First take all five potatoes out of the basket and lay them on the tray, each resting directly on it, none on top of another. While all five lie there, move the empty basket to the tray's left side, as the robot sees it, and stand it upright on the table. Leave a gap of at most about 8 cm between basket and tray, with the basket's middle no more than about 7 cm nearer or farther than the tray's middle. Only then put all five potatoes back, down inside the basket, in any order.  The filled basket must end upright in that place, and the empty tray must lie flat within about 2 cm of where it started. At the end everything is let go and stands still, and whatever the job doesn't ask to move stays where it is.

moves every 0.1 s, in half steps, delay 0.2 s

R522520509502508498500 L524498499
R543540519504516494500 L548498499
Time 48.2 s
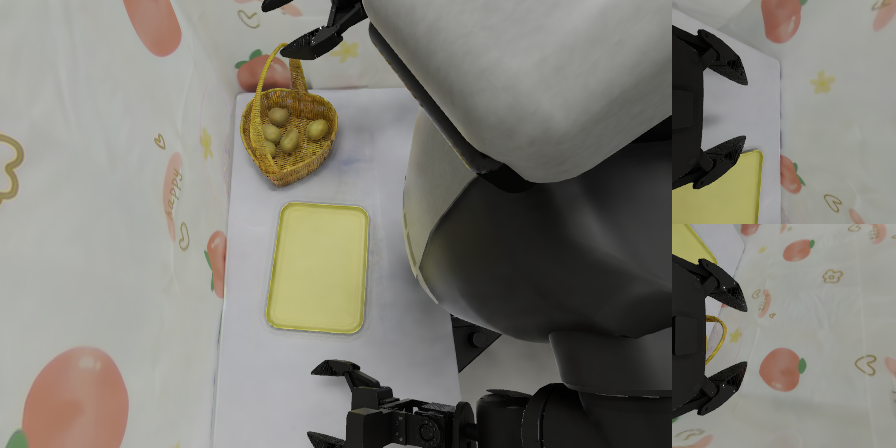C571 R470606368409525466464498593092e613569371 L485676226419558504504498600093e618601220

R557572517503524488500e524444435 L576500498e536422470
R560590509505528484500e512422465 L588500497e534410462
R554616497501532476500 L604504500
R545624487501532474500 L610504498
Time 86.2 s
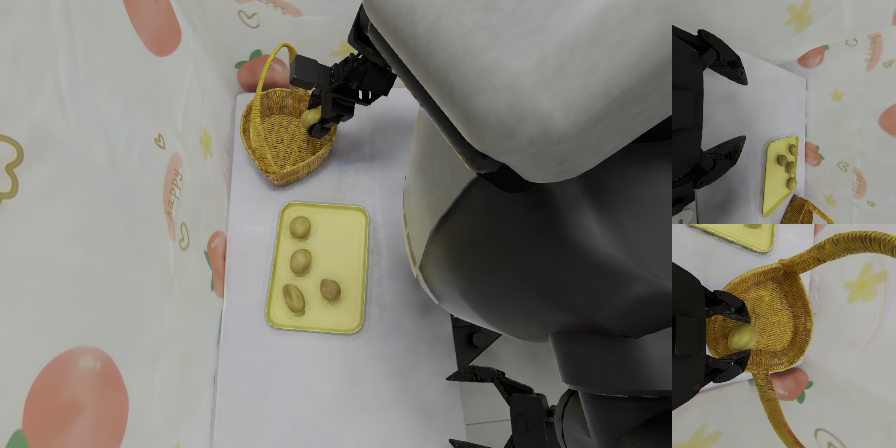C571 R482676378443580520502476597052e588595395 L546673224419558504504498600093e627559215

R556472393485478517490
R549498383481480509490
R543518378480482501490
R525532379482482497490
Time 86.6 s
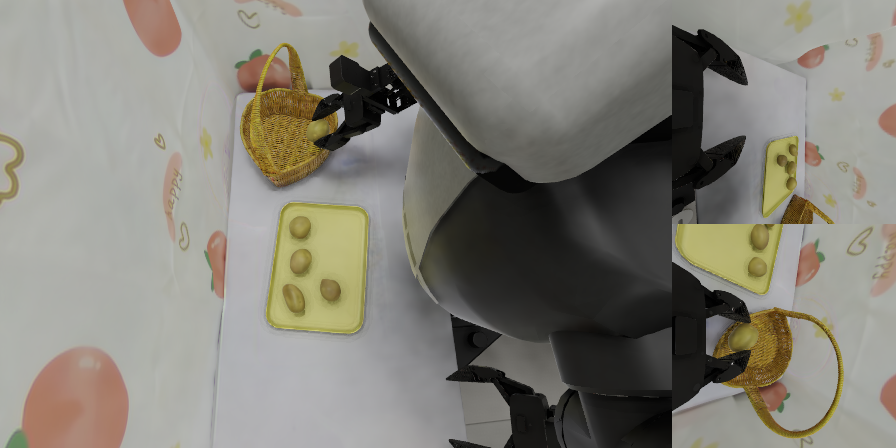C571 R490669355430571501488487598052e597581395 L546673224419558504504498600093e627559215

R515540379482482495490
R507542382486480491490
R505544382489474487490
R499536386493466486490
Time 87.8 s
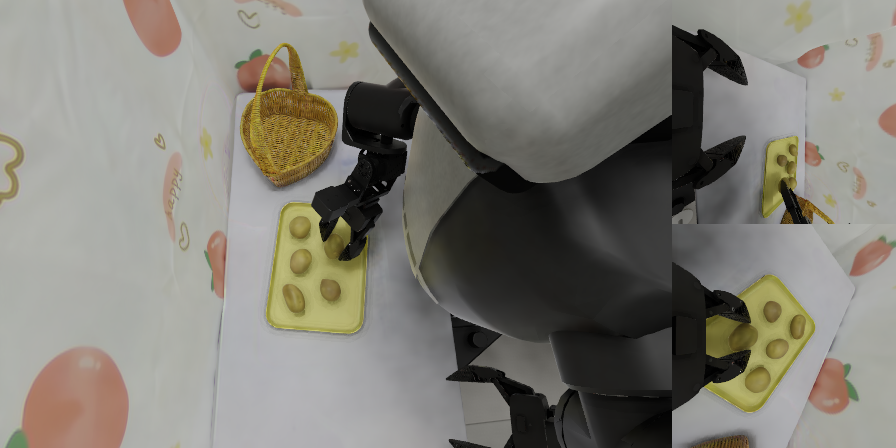C571 R497691298466586462435508575052e565622386 L546673224419558504504498600093e627559215

R498506494
hold
hold
R496500500
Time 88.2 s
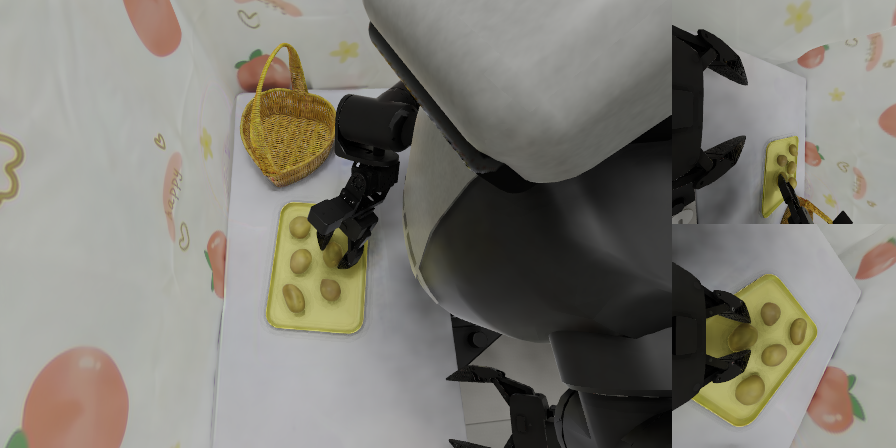C571 R496694297467587462434508574052e562624384 L546673224419558504504498600093e627559215

R496500500
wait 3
R498500500500500500514
R500500500500500500513
R500500500500500498512
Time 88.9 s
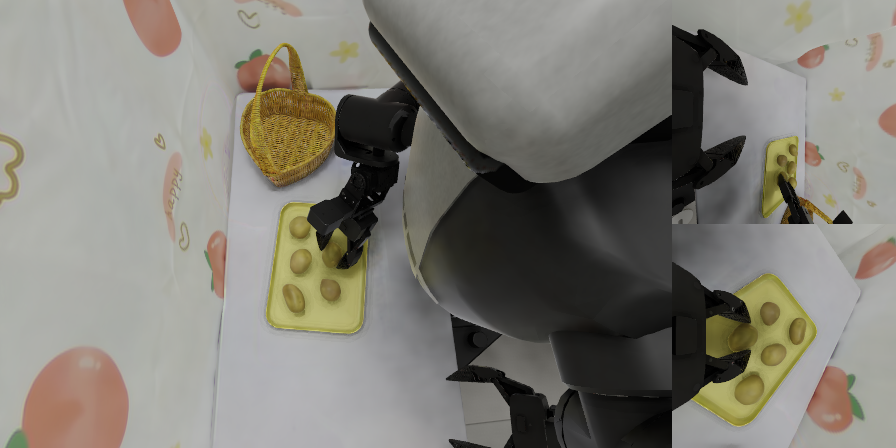C571 R496694297467586462434508574056e562624384 L546673224419558504504498600093e627559215

R502500500500498498505
hold
hold
hold
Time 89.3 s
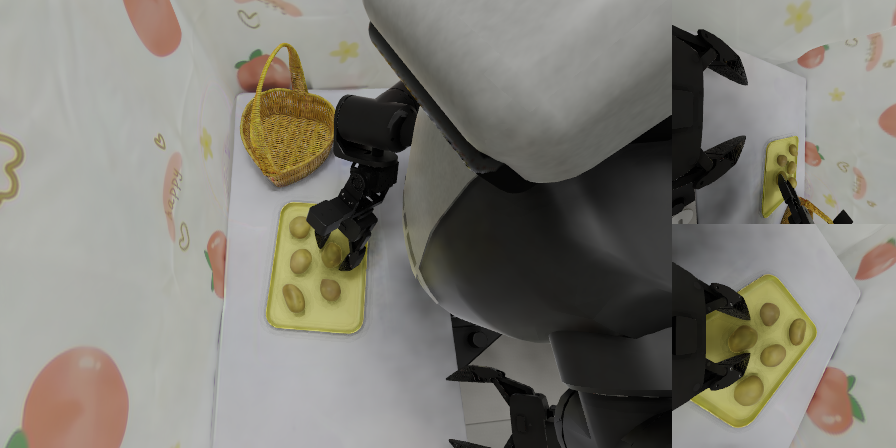C571 R496694297468587462433508574064e564623385 L546673224419558504504498600093e627559215

hold
R499474522492514502500
R496448542482528503500
R498446564476540503500
R498452572472546502500
R502460576472546502500
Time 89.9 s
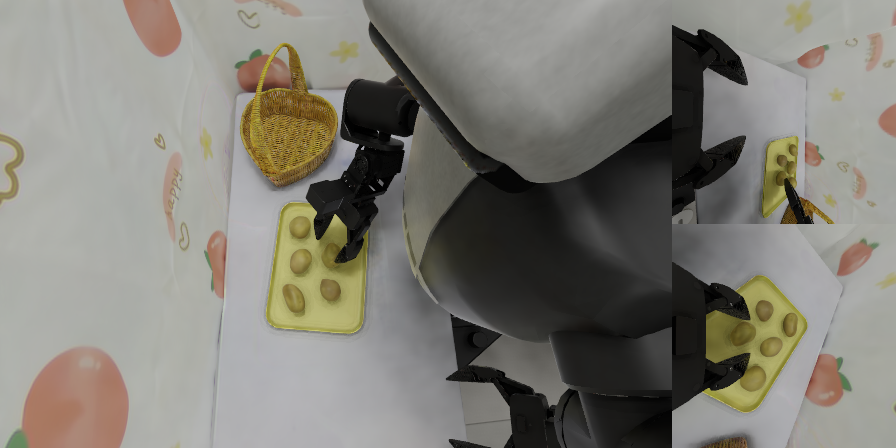C571 R493685302458580457447516583064e573615389 L546673224419558504504498600093e627559215

R504462576472546502500
R502464574470546502491
R500464574468546502491
R500466576468544502485
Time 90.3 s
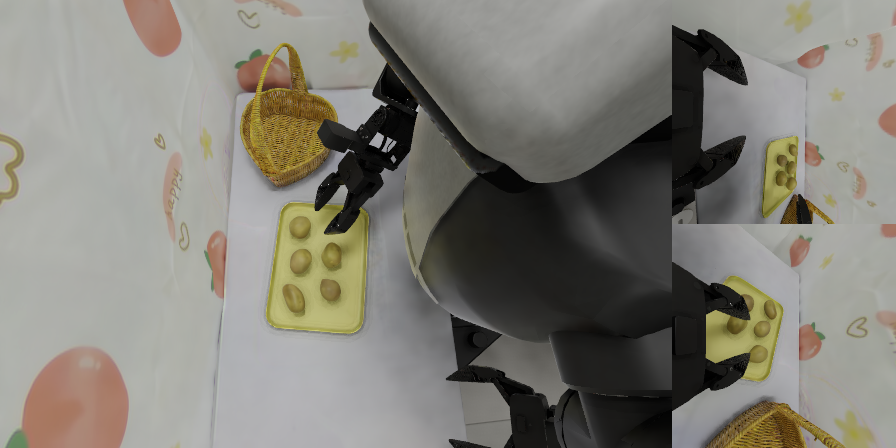C571 R490673317438565457478538590061e594595389 L546673224419558504504498600093e627559215

R498464574468544504489
R496462574465542508490
R496462572465542508494
R496462574465540508500
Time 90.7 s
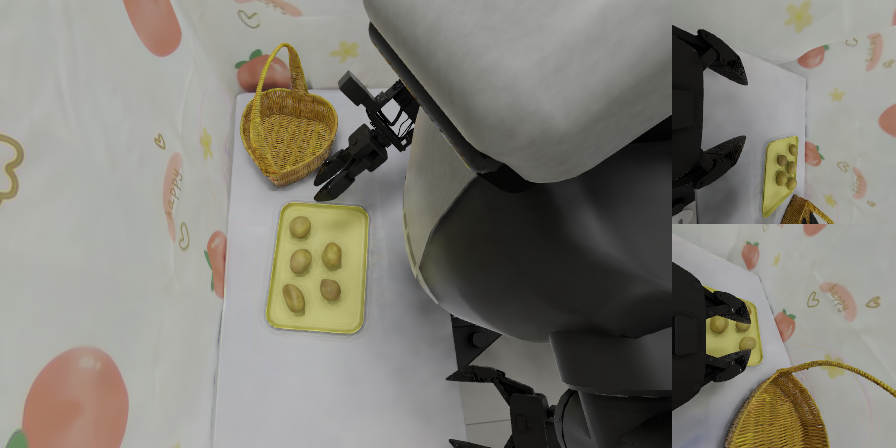C571 R487663331422550463501561580047e605583382 L546673224419558504504498600093e627559215

R492458570465538512500e517470481
R492458572465538514500e508476494
R494460562463534514500
R494458564463532516500
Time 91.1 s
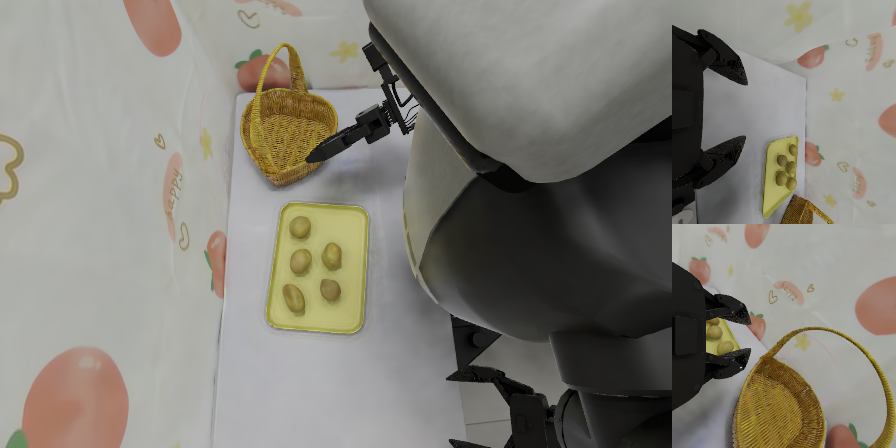C571 R484654344410535474512578562045e610578376 L546673224419558504504498600093e627559215

R490456568465532518500e500494502
R490456570465532520500e495498514
R491456560463528520500
R488456563465528522500
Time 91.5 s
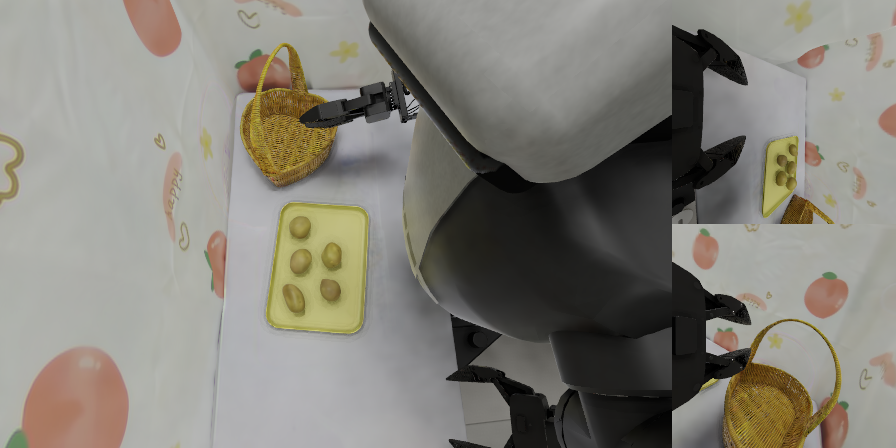C571 R482644358402516489511593536045e610578375 L546673224419558504504498600093e627559215

R486450569466528526500
R486450567468524528500e487518517
R486452565472522528500e482518527
R490476531485510515500
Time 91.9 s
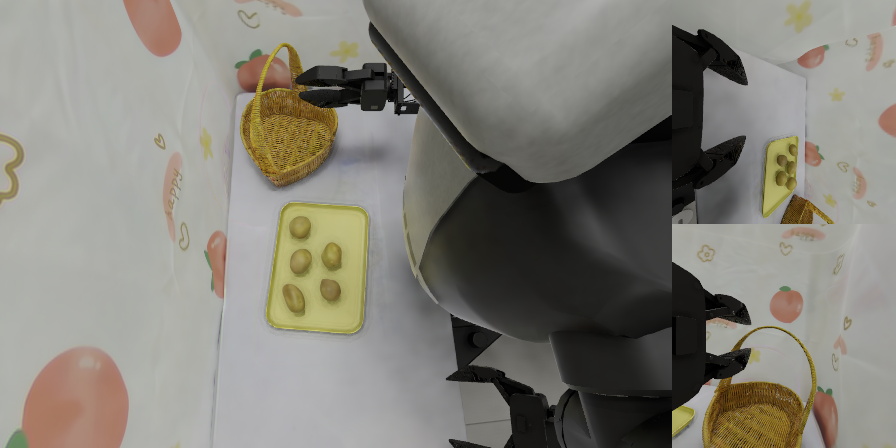C571 R480633373400497507498600510045e610580375 L546673224419558504504498600093e627559215

R498494506496502504500
hold
hold
hold
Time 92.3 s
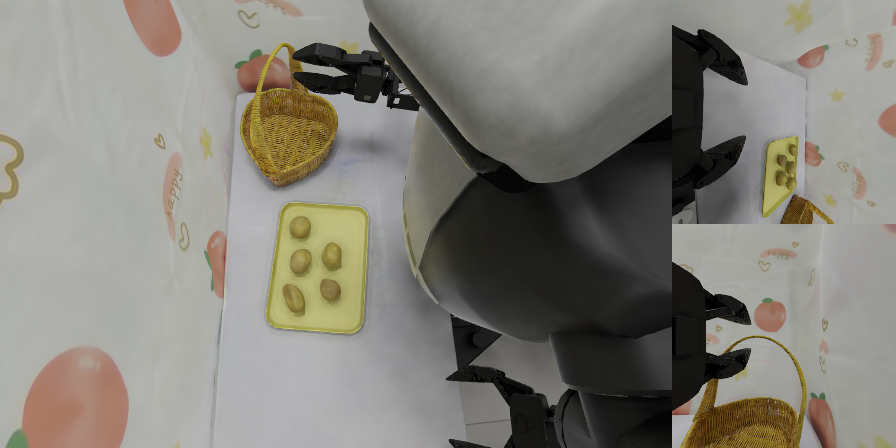C571 R478631377401492512492600503045e607583378 L546673224419558504504498600093e627559215

R476498503
R452496505
R438488506
R436490506
R446492507e469542524
R456492505e471534522
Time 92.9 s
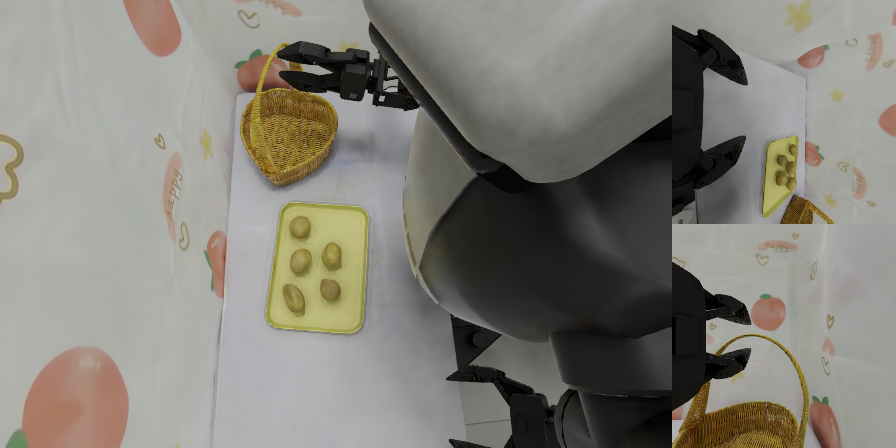C571 R468630378401492512493600503045e604588380 L546673224419558504504498600093e627559215

R476498501498500502460
R492500500498500502460
R500504498500500500463
R500502498500500500481
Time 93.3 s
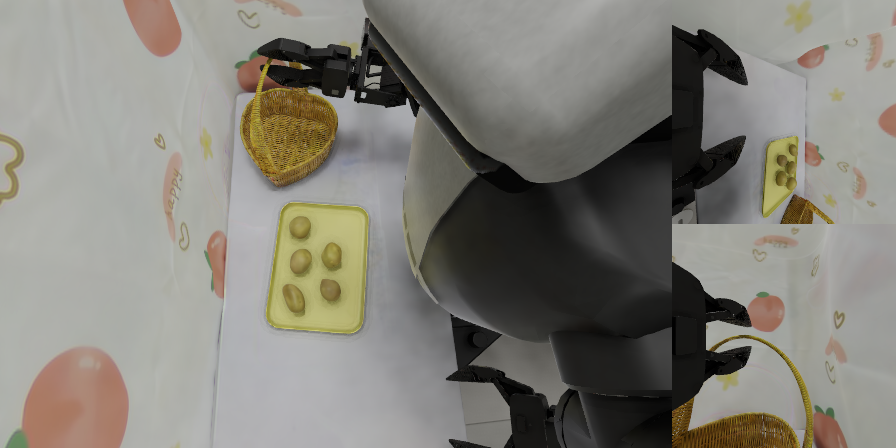C571 R463629379401491512491600503018e601593383 L546673224419558504504498600093e627559215

R498500498500500500491
R498502498500500500491
R500502498500500498491
hold
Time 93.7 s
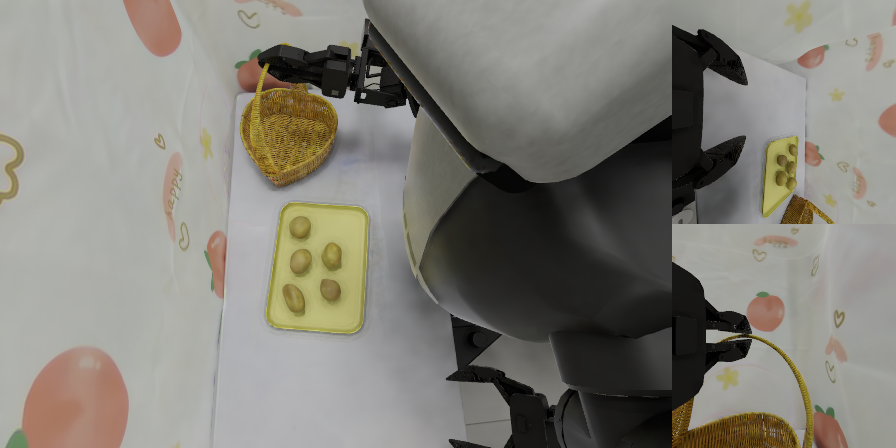C571 R463629379401490512491600503009e600593383 L546673224419558504504498600093e627559215

hold
hold
hold
R501474488500496500491
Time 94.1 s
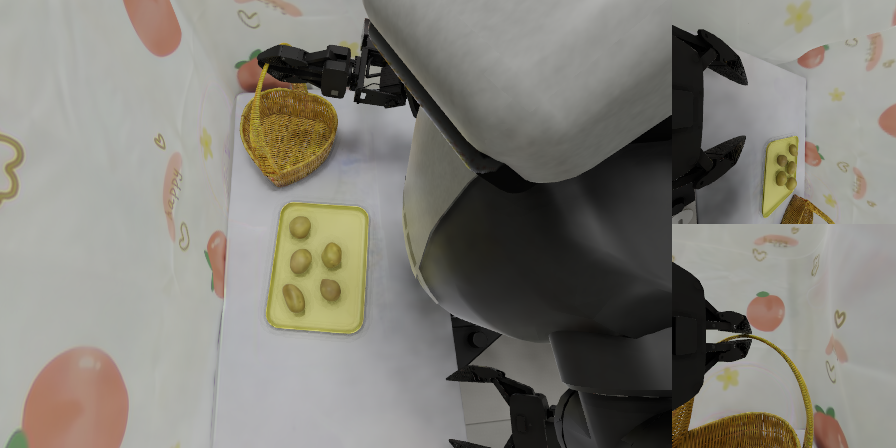C571 R463629378401491512491600503009e601592383 L546673224419558504504498600093e627559215

R503446476500494500491
R506428438500482502491
R507426406500472504491
R511438384500466502491
R511448380500466502491
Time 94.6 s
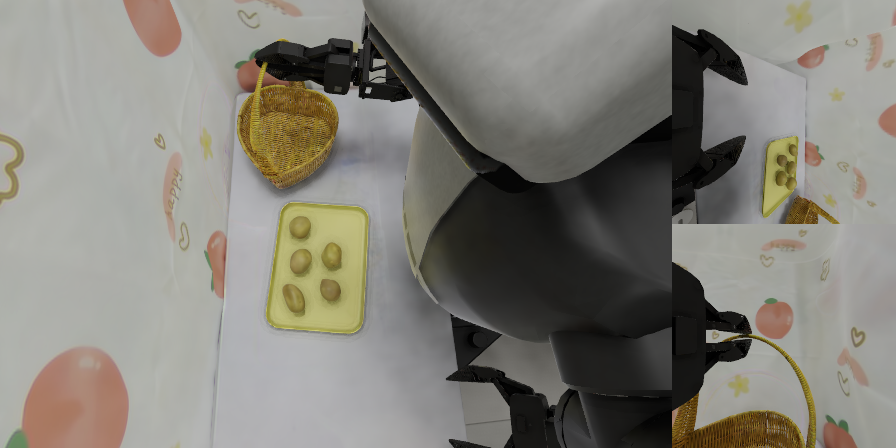C571 R464619367400492500492600501009e602586385 L546673224419558504504498600093e627559215

R513460373500464502491e495488512
R513464371500464502491e493502510
R513470373498464502491
R513470371498464504491
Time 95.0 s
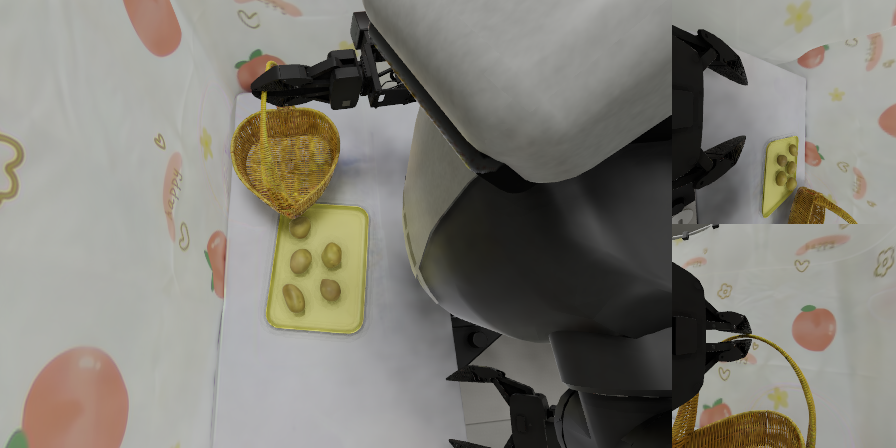C571 R467611338404493472493600500009e600583390 L546673224419558504504498600093e627559215

R514478369498464504491
R514480369498462504491
R516484369498460504491
R515486371498460504491e450580499
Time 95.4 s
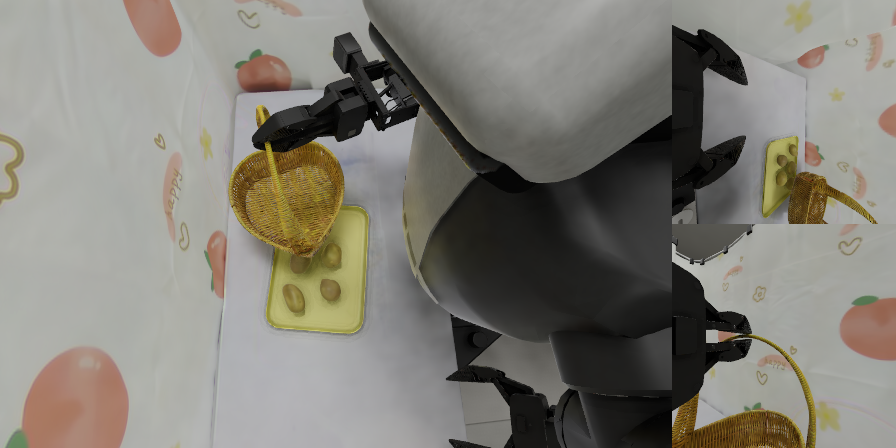C571 R470610314413493451493600498009e595590392 L546673224419558504504498600093e627559215

R516488369498460504491e440590491
R511488372498460506491
R513488373498458506491
R513488375498456506491
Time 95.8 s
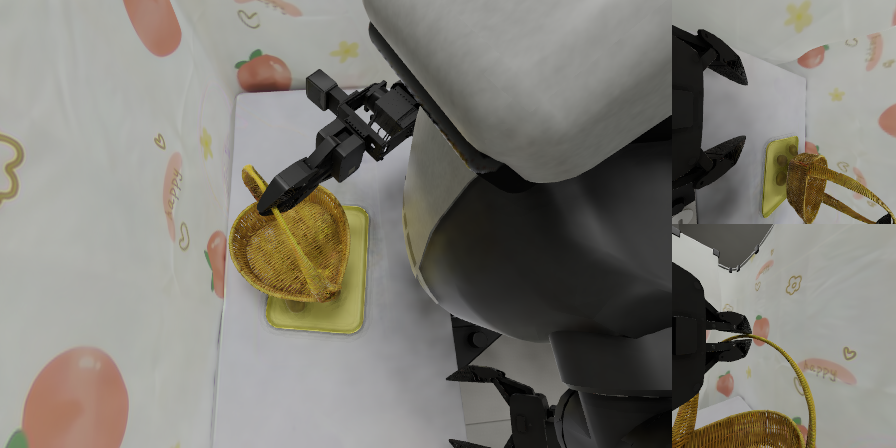C571 R475611284434493425495600496009e580607392 L546673224419558504504498600093e627559215

R515488375496456504491
R513490375496458504491e391586442
R517492373496458504491e390576428
R517494373496458504491
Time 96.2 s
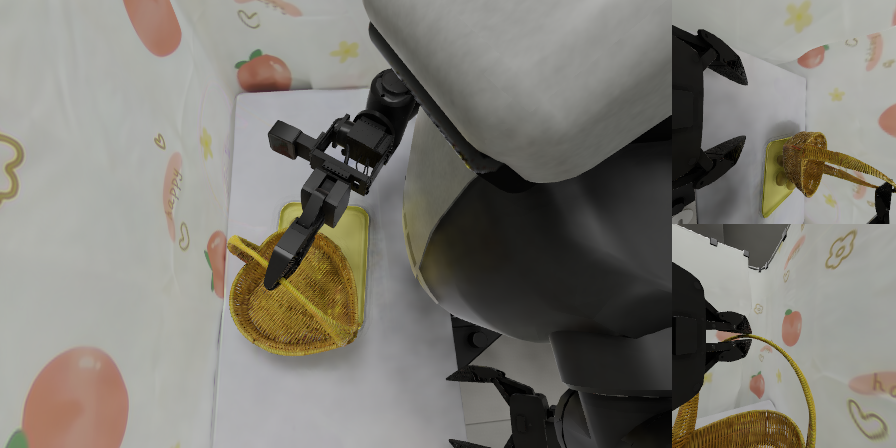C571 R479612262458493410497600494009e562622385 L546673224419558504504498600093e627559215

R521502373498458504491
R523508375498458504491
R525522383496458504491
R524532389496460502491
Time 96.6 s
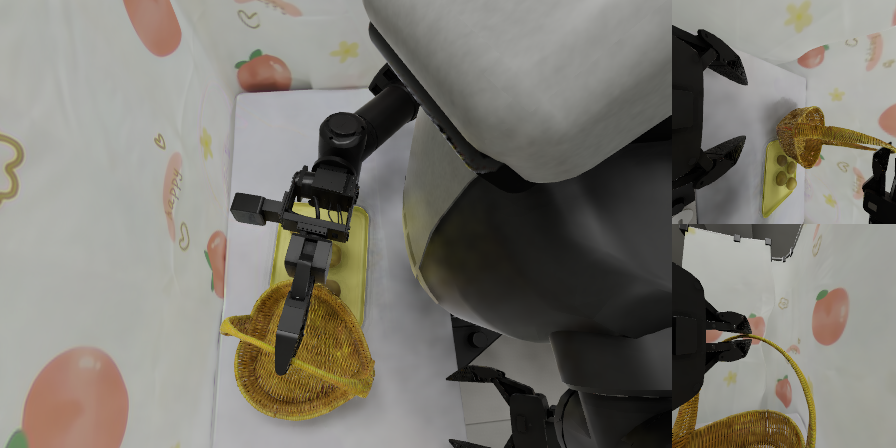C571 R485615236487492401498600493009e540632370 L546673224419558504504498600093e627559215

R517540413498466502491
R514540433498472502491
R502542460500484502491
R499536478498492500491e461488490
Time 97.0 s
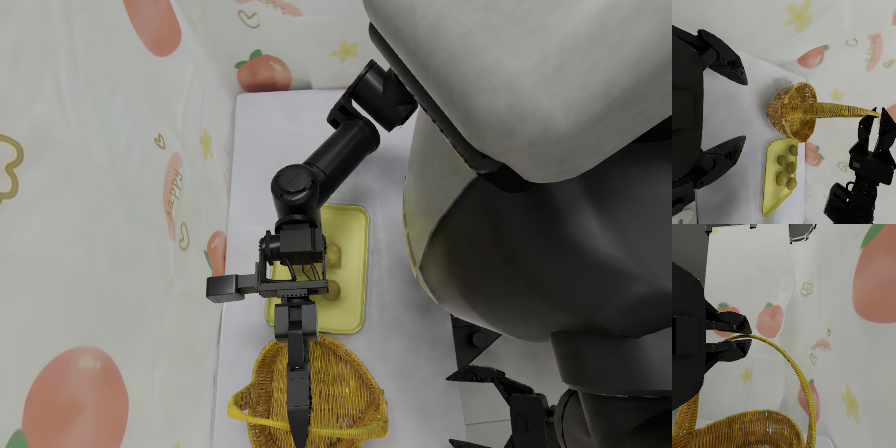C571 R490624218512491401499600491009e522634357 L546673224419558504504498600093e627559215

R498514492e476492503
R502506498
R502506502
R502506502
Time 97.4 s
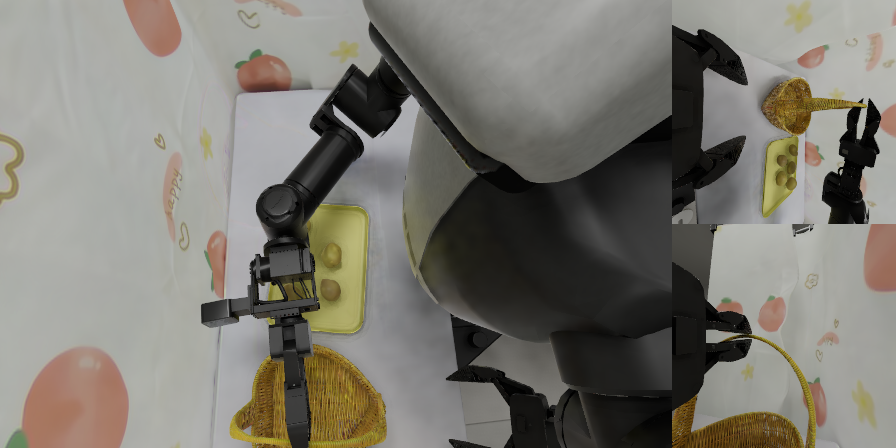C571 R490628215515490402500599490009e515632353 L546673224419558504504498600093e627559215

R502506502
R502506500
R500504500
R500504500
R500504502
R500504502
R502504500
R502504500
R502504500
R502504500502500500531
R502504500502500500531
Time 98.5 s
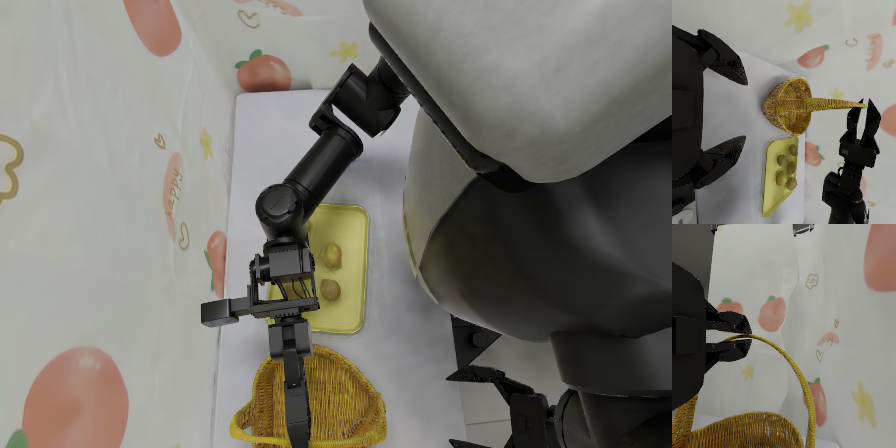C571 R490628215515490402500599490009e515632354 L546673224419558504504498600093e627559215

R500496500500500500527
R496488500498502500512
R496488500
R496492500
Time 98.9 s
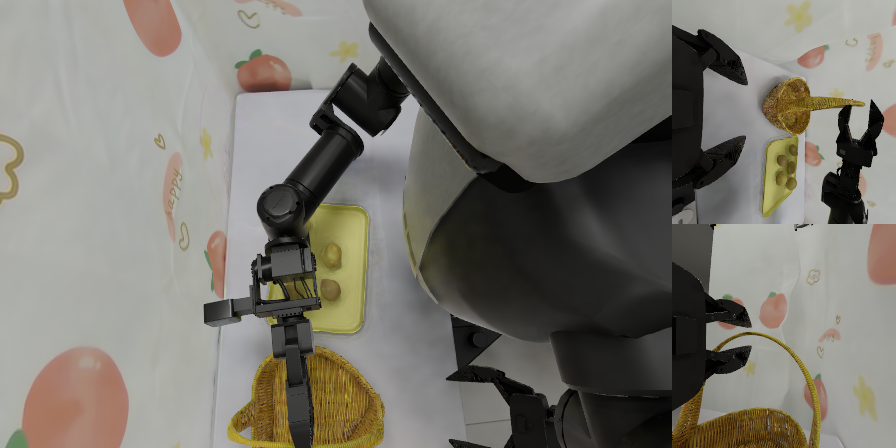C571 R491630216515492402499600492038e515632354 L546673224419558504504498600093e627559215

R496496500
hold
R496500532502506508500
R494504562505510516500
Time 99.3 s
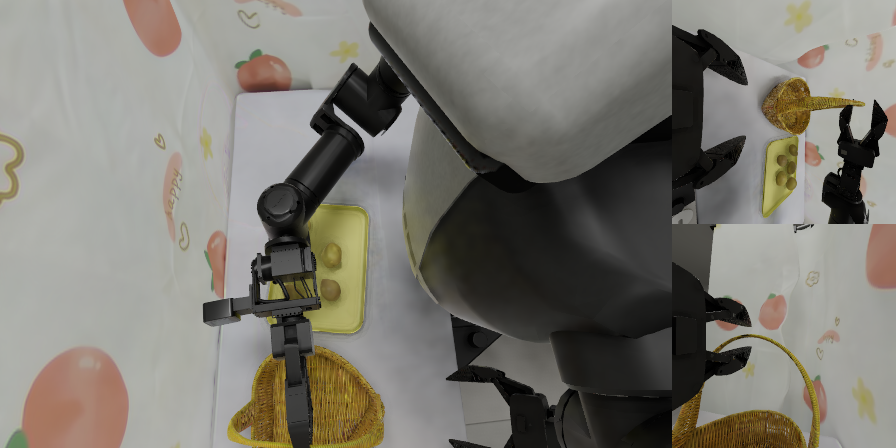C571 R490629216515491401500600491039e517632357 L546673224419558504504498600093e627559215

R495514582512518529500
R499514586516524537500
R505516580520522539500
R506520572522522537500
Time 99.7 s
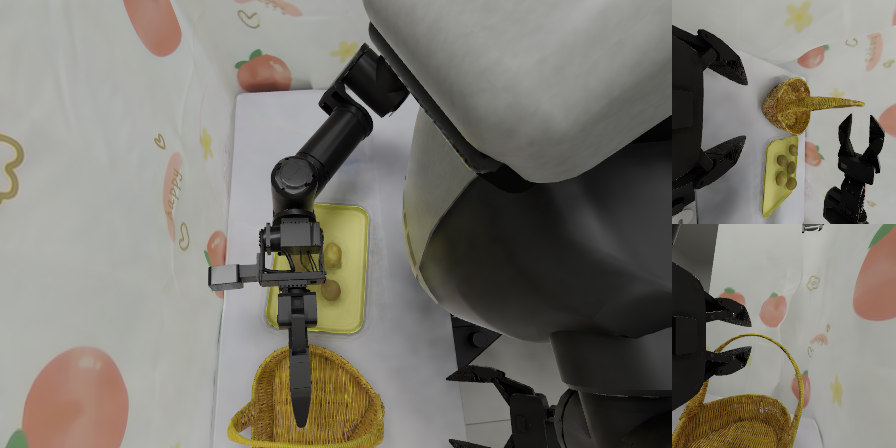C571 R488632232501503400476597502039e525630371 L546673224419558504504498600093e627559215

R502526562524520537515
R505534556526518536515
R499542550528516534525
R499550546530516532518
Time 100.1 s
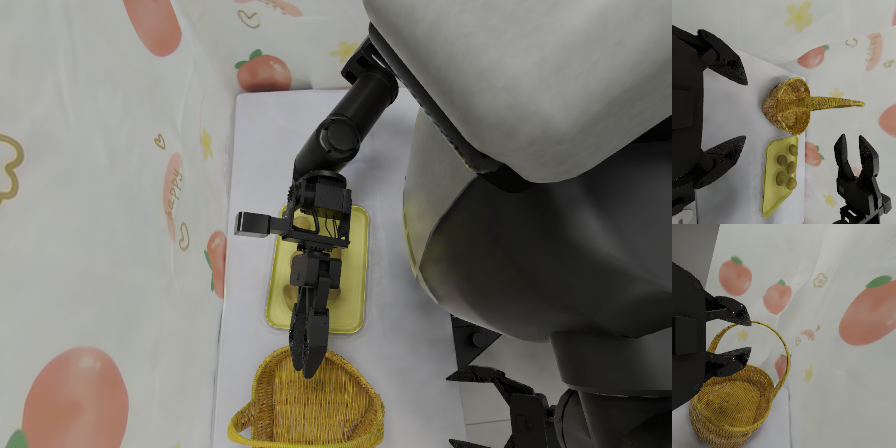C571 R487638244483519403453585525052e534627384 L546673224419558504504498600093e627559215

R498560540534514530525e533490520
R500564536535510526518
R494566538537508524512
R492572540539508524505
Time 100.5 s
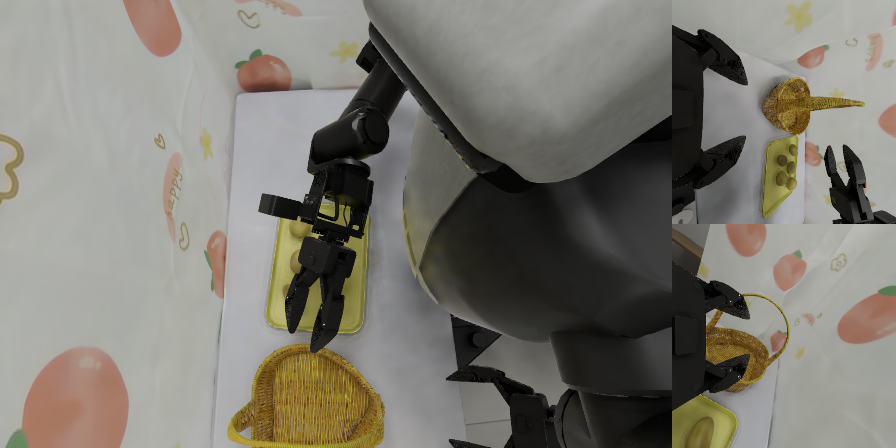C571 R485650253468537413440563549077e539624389 L546673224419558504504498600093e627559215

R492570542541504522500
R493570546543502521500
R487562551543500519500e494502498
R491560556543498515500e492502496
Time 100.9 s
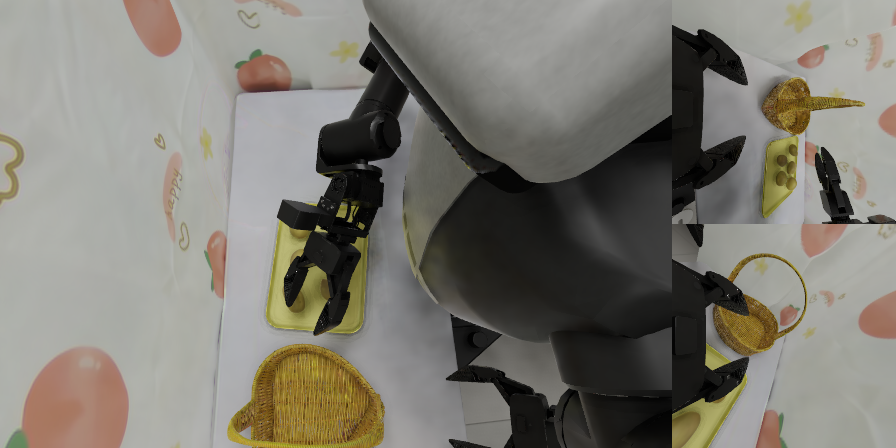C571 R482664261458553426435539565080e539624389 L546673224419558504504498600093e627559215

R489554559541498512500
R491552560543496511500
R499552554542496504500
R503548546538496502500
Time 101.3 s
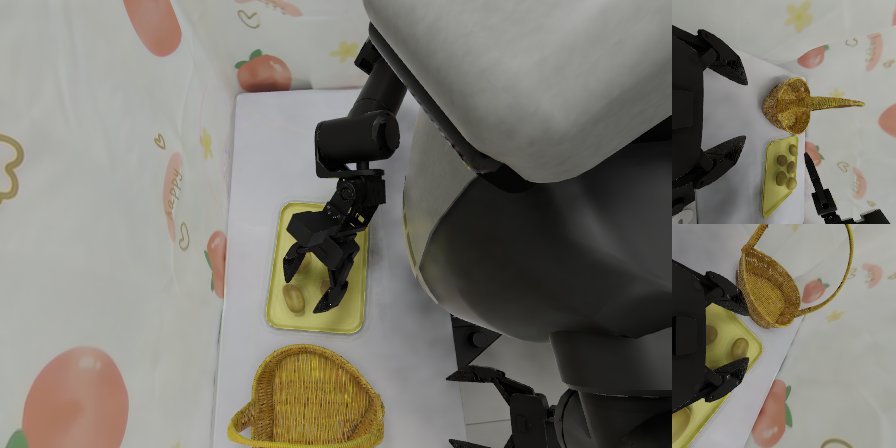C571 R481677275454571446431510572080e536625388 L546673224419558504504498600093e627559215

R502528526522496501500
R500506502506498500500
hold
hold
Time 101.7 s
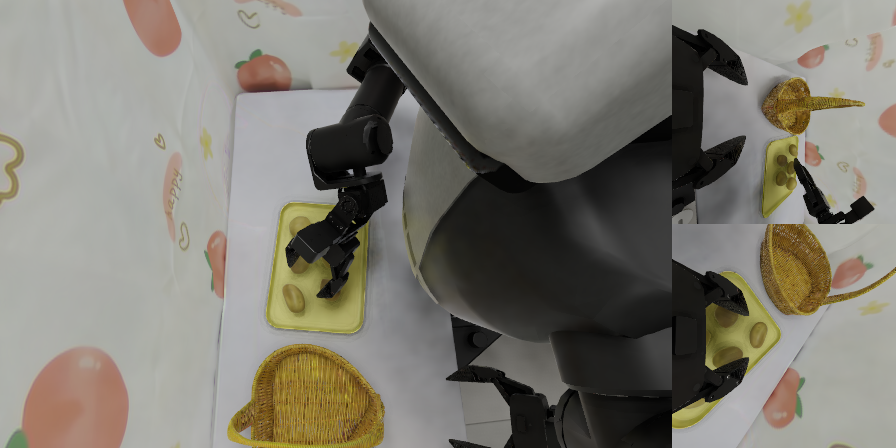C571 R482683281454578458430497571080e533626385 L546673224419558504504498600093e627559215

hold
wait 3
R482524493498498500505
R463548488496496500505
R465562480498496502505
